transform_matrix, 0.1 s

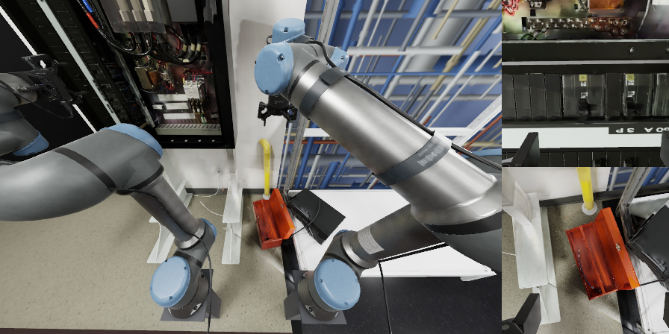R 471 -95 1108, 37 -5 -93, -14 -99 0, 87. L 526 689 1274, 100 -1 0, 0 0 -100, 87. Camera -107 3 1362, 76 1 -64, 1 -100 0
right matrix: 0.920 -0.137 0.368 0.471 -0.128 -0.991 -0.051 -0.095 0.371 0.000 -0.929 1.108; gripper: 0.087
left matrix: -0.006 -0.003 1.000 0.526 -1.000 -0.002 -0.006 0.689 0.002 -1.000 -0.003 1.274; gripper: 0.087

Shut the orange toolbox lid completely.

right matrix: 0.920 -0.136 0.368 0.471 -0.127 -0.991 -0.050 -0.095 0.372 -0.001 -0.928 1.108
left matrix: -0.006 -0.003 1.000 0.520 -1.000 -0.002 -0.006 0.690 0.002 -1.000 -0.003 1.267
